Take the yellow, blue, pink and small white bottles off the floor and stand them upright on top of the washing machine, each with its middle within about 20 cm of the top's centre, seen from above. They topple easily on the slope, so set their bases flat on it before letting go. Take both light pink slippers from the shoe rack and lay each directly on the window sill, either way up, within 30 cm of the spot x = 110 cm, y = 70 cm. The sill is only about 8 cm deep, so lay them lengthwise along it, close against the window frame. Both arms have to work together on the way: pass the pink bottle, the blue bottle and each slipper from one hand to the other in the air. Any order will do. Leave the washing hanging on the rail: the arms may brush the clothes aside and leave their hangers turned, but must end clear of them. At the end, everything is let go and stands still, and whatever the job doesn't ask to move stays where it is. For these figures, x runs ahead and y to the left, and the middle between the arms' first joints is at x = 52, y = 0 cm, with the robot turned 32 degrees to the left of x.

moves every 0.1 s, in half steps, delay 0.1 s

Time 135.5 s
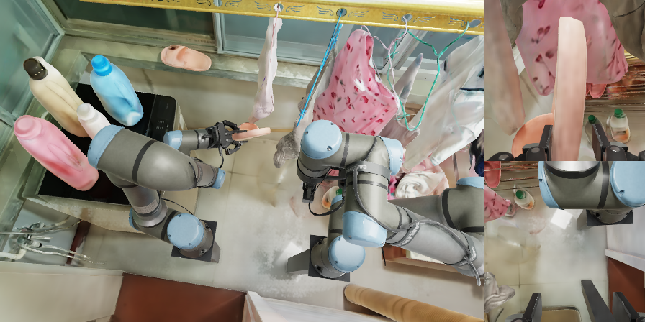C568 R555714316515599497483500401066 L508775390583546532518532407038

L444534651545466530490
L452528650547468530490
L466520649549470532490
L474516647549472532490
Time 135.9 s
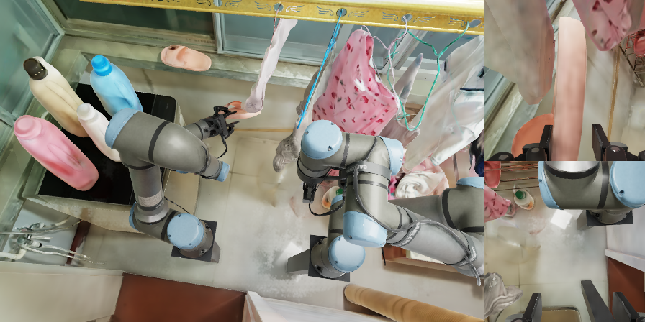C568 R556714316515599497483500401066 L498781417564546561528561425038

L486512642547472532490
L491510637547472532490
L501508632545470532490
L505508628545468534490
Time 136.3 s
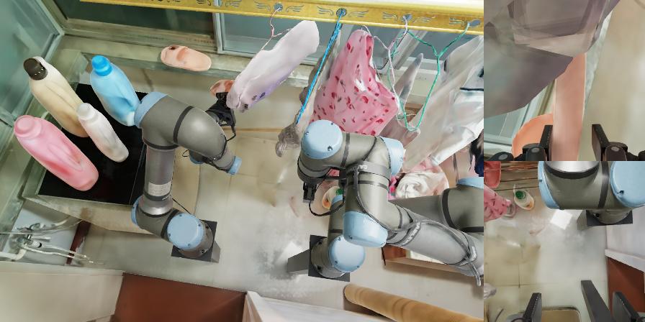C568 R556714316515599497483500401066 L495783443543535583524585452038

L514508621543466533490
L518510617543464533490
L527514610539460531490
L533520606537458531490
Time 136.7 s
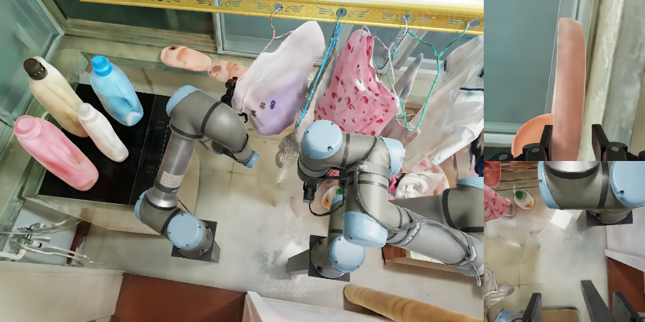C568 R556714316515599497483500401066 L497783463521519596514597478038

L536536593528464524490
L533550586519470516490
L519556565509486507490
L510550549
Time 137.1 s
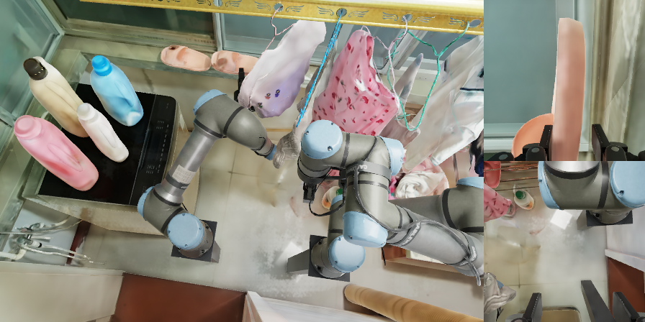C568 R556714316515599497483500401066 L504790482495500600501600500038

L498532524
L499514510
hold
hold
